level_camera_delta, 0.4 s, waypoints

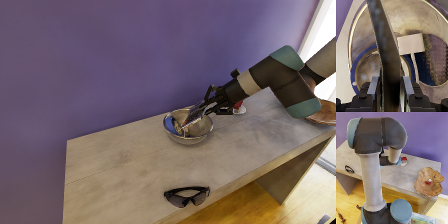R 136 334 511, -65 72 26, 65 69 -31, 16. Camera 477, -1 56 83, 100 1 0

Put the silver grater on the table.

R542447505521544522484
